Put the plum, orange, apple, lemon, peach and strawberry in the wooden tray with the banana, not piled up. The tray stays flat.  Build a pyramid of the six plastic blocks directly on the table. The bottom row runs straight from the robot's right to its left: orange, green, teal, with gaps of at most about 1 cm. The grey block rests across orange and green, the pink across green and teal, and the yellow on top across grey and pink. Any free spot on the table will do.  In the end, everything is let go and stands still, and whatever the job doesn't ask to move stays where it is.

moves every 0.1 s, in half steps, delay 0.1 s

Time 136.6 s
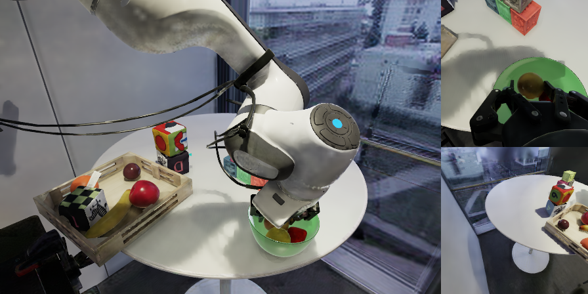C528 R531611364495589546600507496067e438482332

R514520500499498494500
R516518498499498494500
R516518498499498494500
R516518498499498494500
R516518498499498494500
R514518498
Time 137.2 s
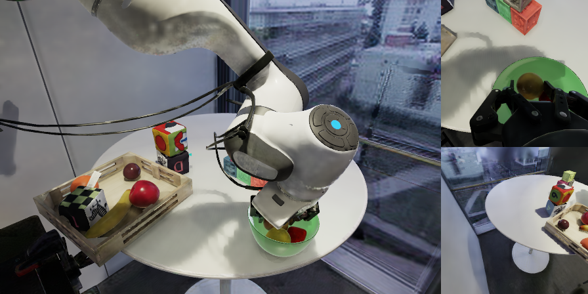C528 R531612364496589545600507496067e438483332

R510512497
R506506499
hold
hold
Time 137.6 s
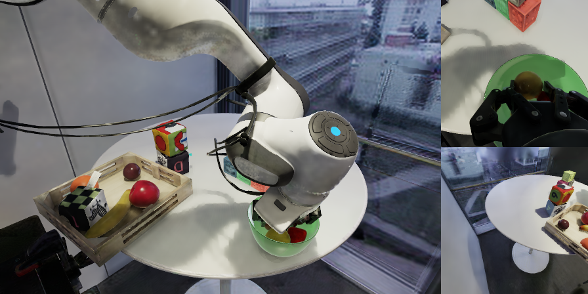C528 R532614364497589545600505497067e439484331

hold
hold
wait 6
R498498500500502500460
R498498500500502500460
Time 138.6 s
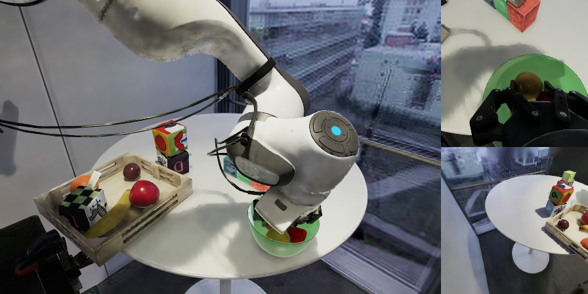C528 R533614364497589545600505497066e439484331

R498498500500502500460
R496500500500500500460
R496500500500500500460
R496500500500500500460
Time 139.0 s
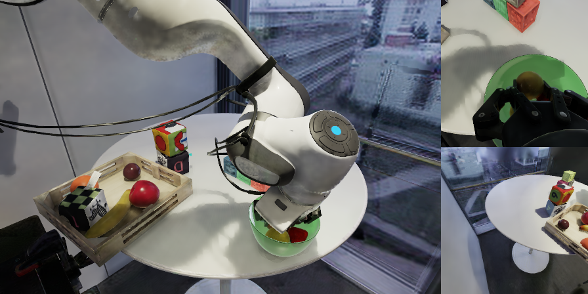C528 R533614364497589545600505497056e439484331

hold
hold
hold
hold
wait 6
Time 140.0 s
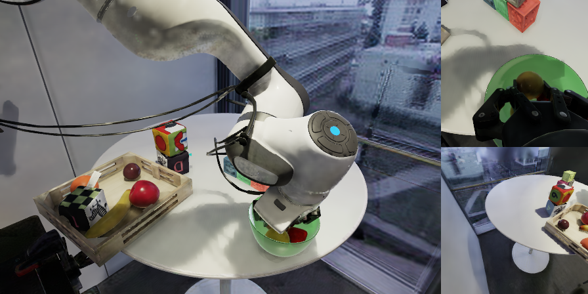C528 R532614364497589545600505496056e439483331

hold
R500482500
R500466500
R498426502499492496490
R494392501497484492490
R465362508492468487490
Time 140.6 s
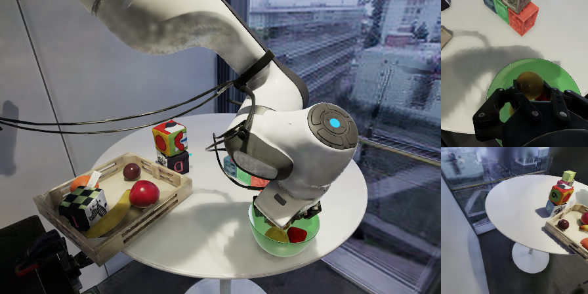C528 R533609365499589546600502498056e437481331

R434346514490456483490
R392366527488444480490
R361392535487436478490
R340434536485430476490
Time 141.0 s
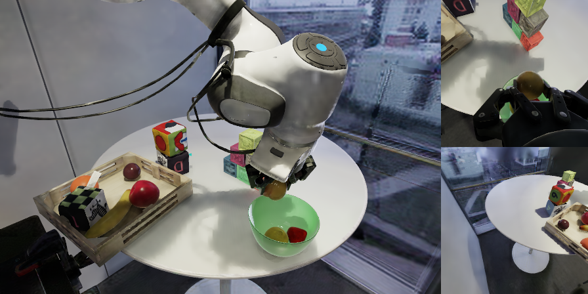C528 R526590369499591541598492520056e425470328

R338464536483428472490
R340488534481424471490
R346500535481422471490
R352504536483420472490
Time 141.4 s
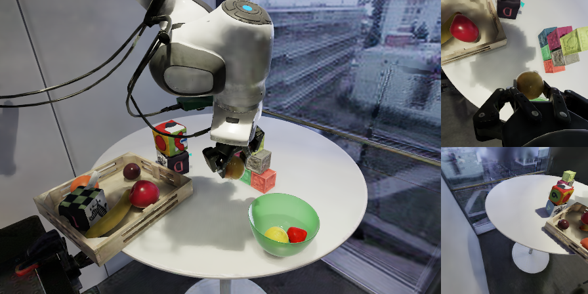C528 R503584377497594534582483555056e409460324

R361504535483418472490
R365502535483416474490
R369500536483416474490
R370500538485416476490
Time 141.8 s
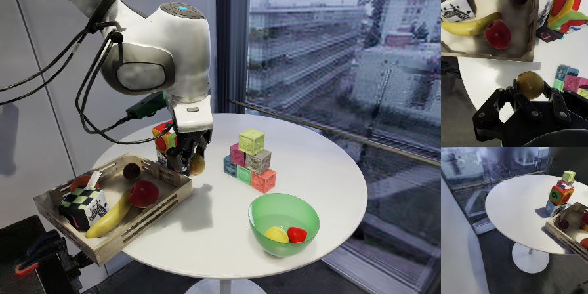C528 R483587384497597525553480582056e399457321

R372500540485416478490
R374502543486416480490
R375502545486416482490
R375504547486418484490
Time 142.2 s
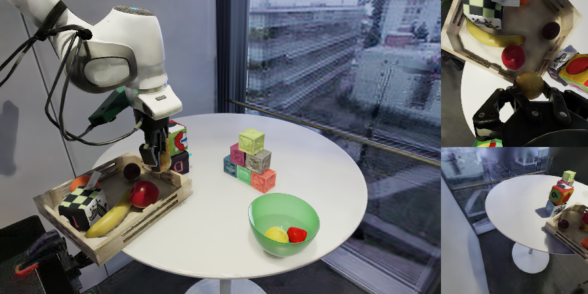C528 R458589392497599515505485599056e390455317

R375506549486420486490
R381514548487428488490
R387522548487432490490
R404536544489442493490
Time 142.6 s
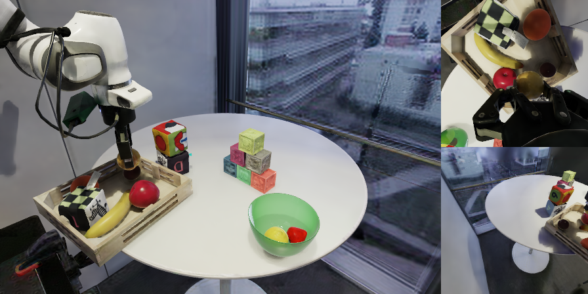C528 R436591400498600507465492593056e386454317

R418546544491448495490
R441562539490458497490
R459574535492464497490
R482580528494474497490
